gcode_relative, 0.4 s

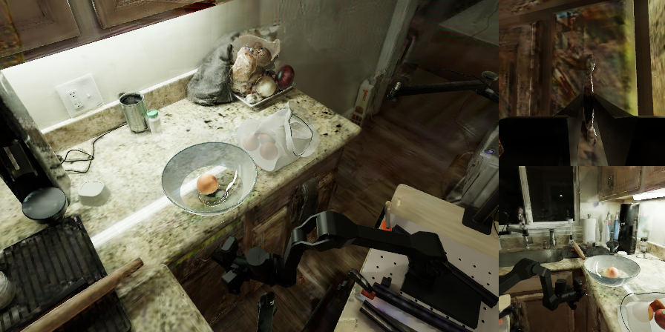R 539 228 -123, 97 14 -22, 23 -6 97, 9. Camera 169 588 825, 38 -58 -72, -83 -55 0

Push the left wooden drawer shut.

G91 G1 X2.1 Y-1.1 Z-1.4 A0.0 B0.4 C0.0 S0.0
